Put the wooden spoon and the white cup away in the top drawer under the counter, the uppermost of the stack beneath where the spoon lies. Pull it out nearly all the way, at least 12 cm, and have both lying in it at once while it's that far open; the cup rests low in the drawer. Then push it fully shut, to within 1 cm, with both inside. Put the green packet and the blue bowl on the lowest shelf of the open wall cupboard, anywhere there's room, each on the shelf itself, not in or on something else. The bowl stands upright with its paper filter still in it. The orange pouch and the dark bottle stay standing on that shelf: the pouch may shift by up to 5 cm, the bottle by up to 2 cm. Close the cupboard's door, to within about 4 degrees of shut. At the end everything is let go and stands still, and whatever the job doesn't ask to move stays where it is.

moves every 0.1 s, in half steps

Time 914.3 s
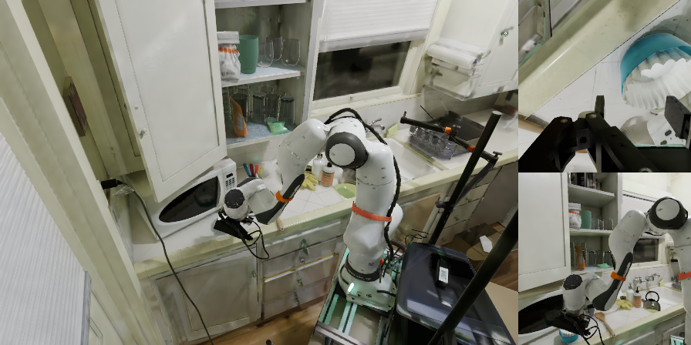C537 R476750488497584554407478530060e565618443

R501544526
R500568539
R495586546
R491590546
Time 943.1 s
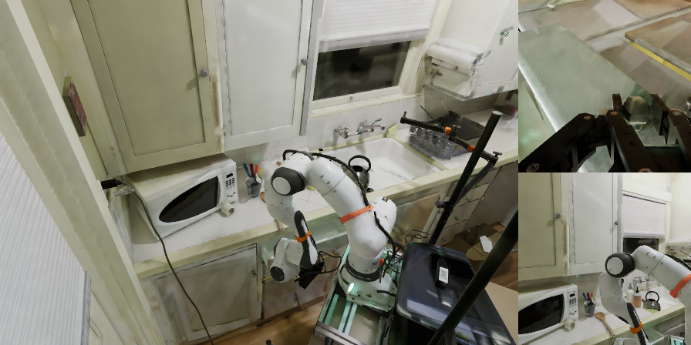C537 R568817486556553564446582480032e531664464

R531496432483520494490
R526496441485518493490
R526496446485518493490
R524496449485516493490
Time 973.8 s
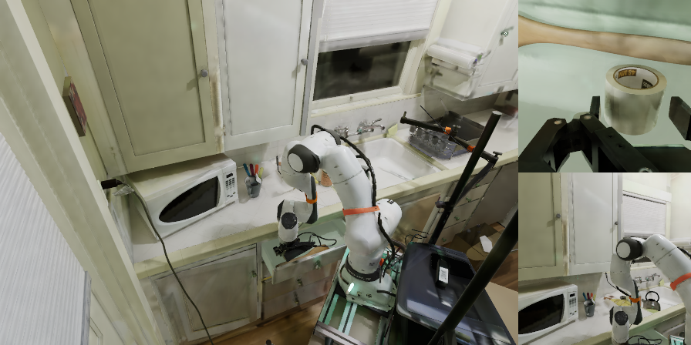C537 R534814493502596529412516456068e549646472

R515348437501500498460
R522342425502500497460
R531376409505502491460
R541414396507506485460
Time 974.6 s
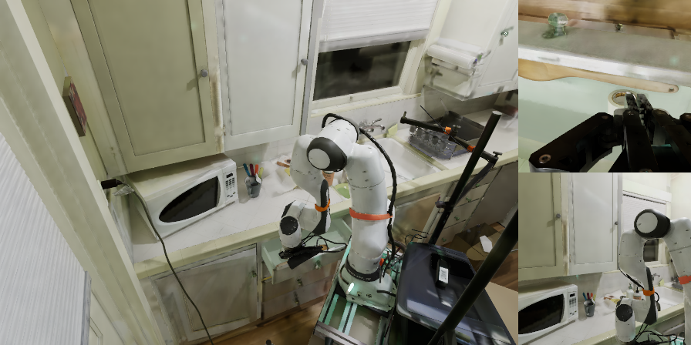C537 R540791468514593533412527461004e557623447

R539528432509506485492
R528554454508506491500
R522576471505506491500
R512594491504504493500
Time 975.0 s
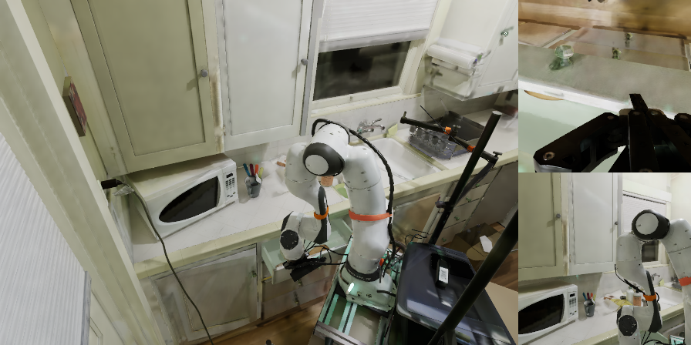C537 R544796460519591536413532464000e551626445

R501606503
R487588525
R481566540
R474542554503500499500
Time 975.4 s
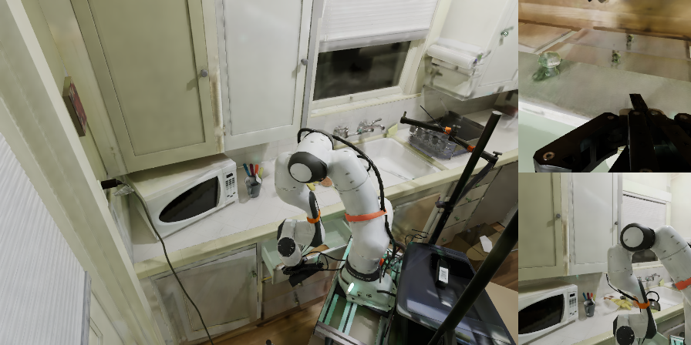C537 R543806462521591536413534464000e542635449

R472524570506498501500
R466514587511496504500
R460508602515494507500
R457508610517494506500
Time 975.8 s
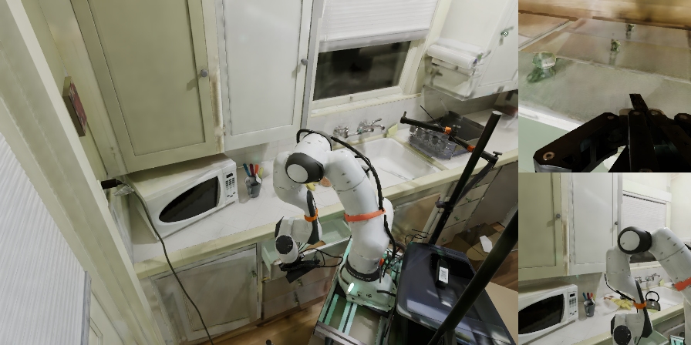C537 R540808470518590540413534464000e541638451

R455508613519494507500
R457508610519494507500
R460508602517494506500
R468508584516496505500
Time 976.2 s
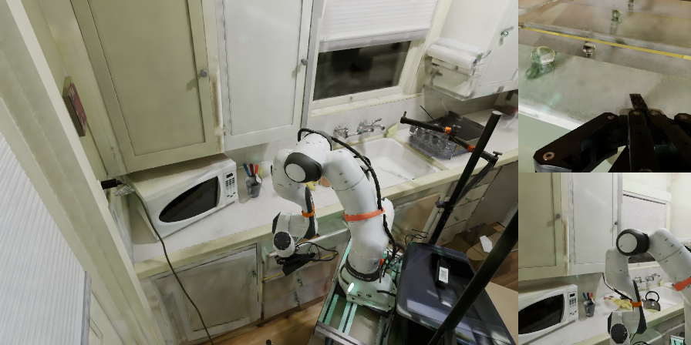C537 R535807482514587547413534464000e541639454

R473508572514496504500
R477508561512498503500
R481508554510498503500
R483508548508498502500
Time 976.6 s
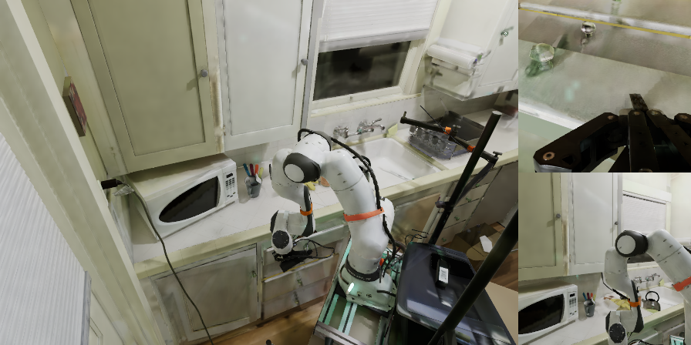C537 R532807489512585551413534464000e541640455

R485508545508498502500
R487508541506498501500
R488508539506498501500
R488508539506498501500
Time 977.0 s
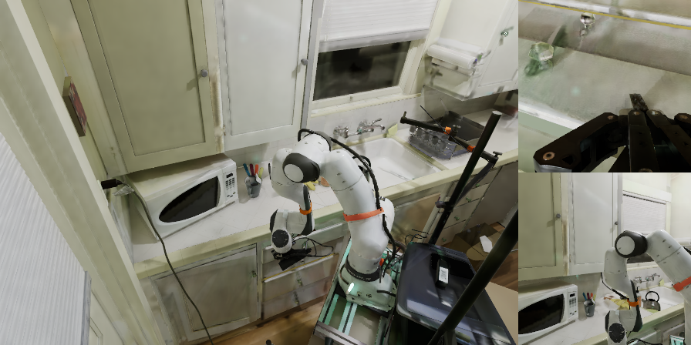C537 R531807492511585552413534464000e541641456

R487508541508498502500
R487508537506498501500
R490508532
R492508528
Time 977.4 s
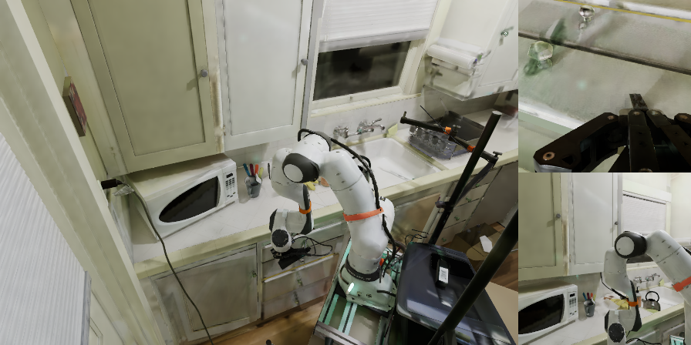C537 R530808494510584553413534464000e540641456

R494508525
R495508523
R495508520
R495508520
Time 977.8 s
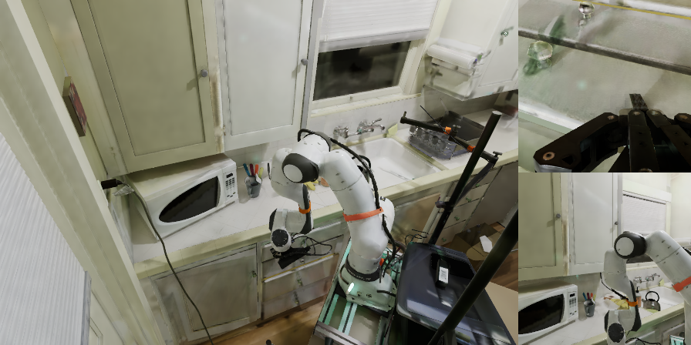C537 R530808495510584554413534464000e540642457

R498506515
R498504511
R498500511
R497498510
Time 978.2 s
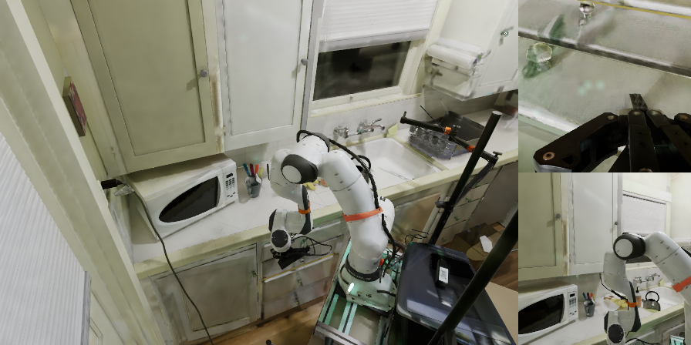C537 R530809495510583554413534464000e540643457

R497496510
R497496510
R497496510
R497496510
R497496510
R497496510
R497496510
R503482488
R510466464
R516440442502500501540
R522416420502500501540
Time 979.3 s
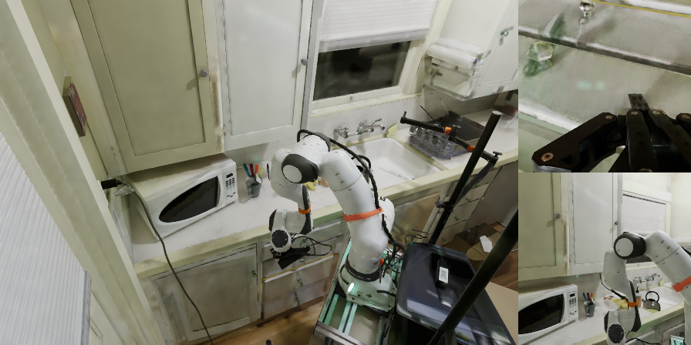C537 R530808495510583555413534464003e540642457

R525390408500502500540
R531372402500502500540
R534372408499500497540
R538378418498498496540
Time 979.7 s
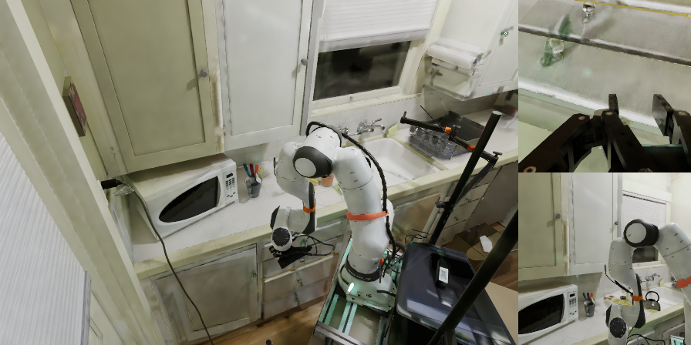C537 R529796488509583555412532465038e547631450

R541402429499498495540
R540426438499498495540
R536452447499498495532
R533470452497498493523
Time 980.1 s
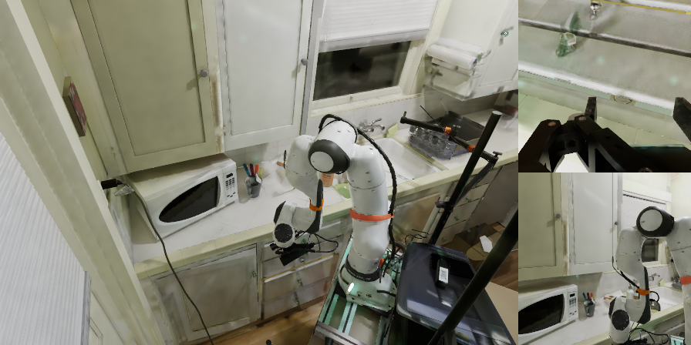C537 R530785484508582556412532466074e557622444

R530482458497498493514
R529488459497498493505
R526490460497498493500
R526490460497498493500
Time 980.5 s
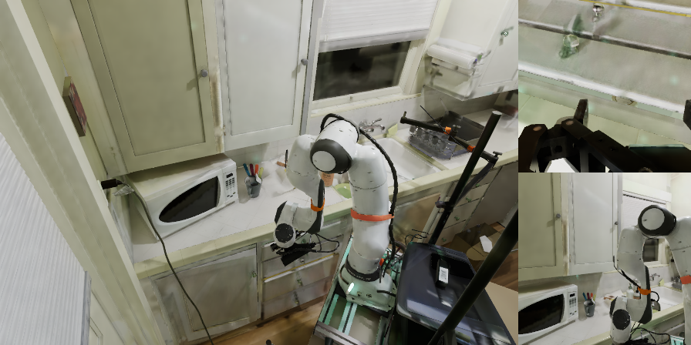C537 R531784482509583555412533465089e558621443

R523488465
R516488477
R509492489
R504496498
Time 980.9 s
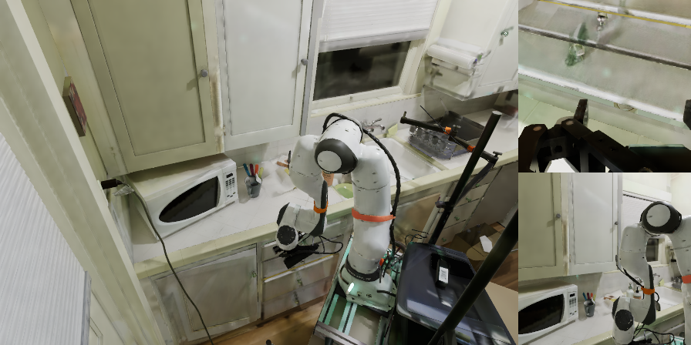C537 R534783478510583555413534464089e560619441

hold
R498504503
R498504503
R498506503
R498506503
R498506503
R498506503
R498506503
R498506503
R498506503
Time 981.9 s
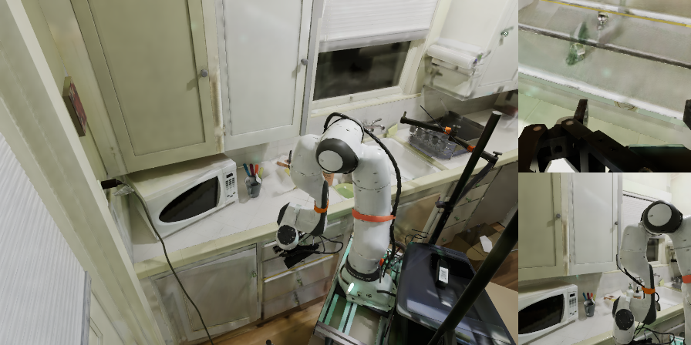C537 R534782478510583555413534464089e561619440

R499506502
R501504503
hold
hold
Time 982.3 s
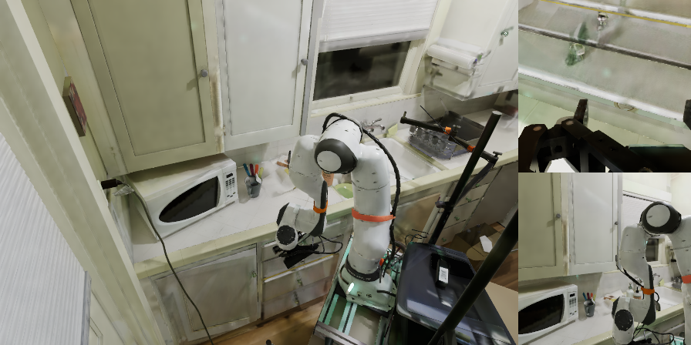C537 R534783479510583555413535464089e560619441

hold
hold
hold
hold
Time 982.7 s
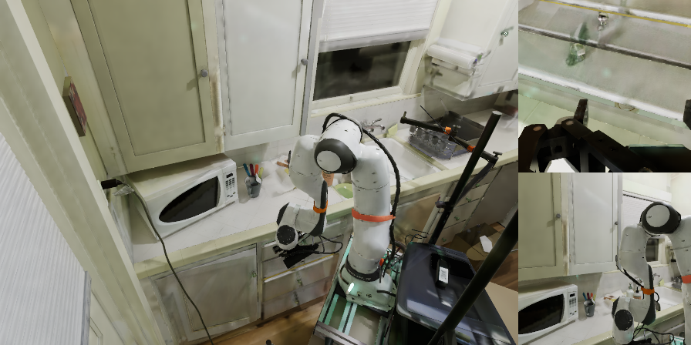C537 R534783479511583555413535465089e560619441

hold
hold
hold
hold
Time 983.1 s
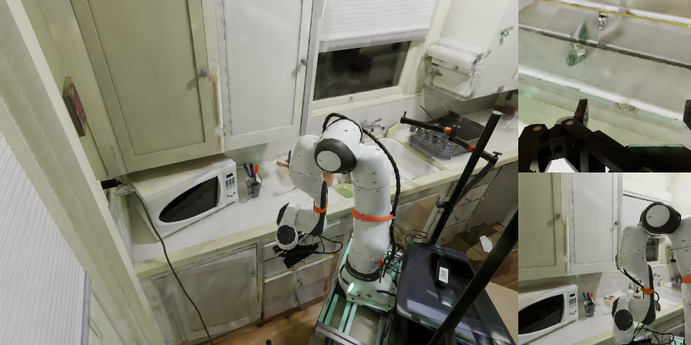C537 R534783479511583555413535465089e560619441

done
